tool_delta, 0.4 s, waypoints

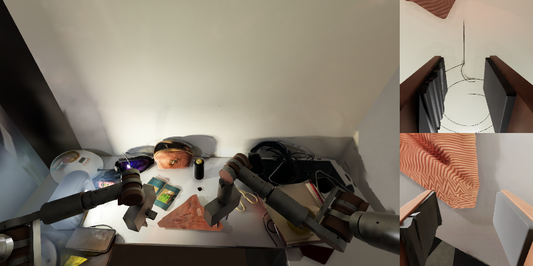R 88 759 376, 0 100 0, 80 1 60, 40. L -214 767 377, 0 100 0, -28 0 -96, 26. Base. Camera 810, 0 63 78, 100 -1 0

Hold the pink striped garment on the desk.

R501507518500500500498 L501495519500500501499 B500500500
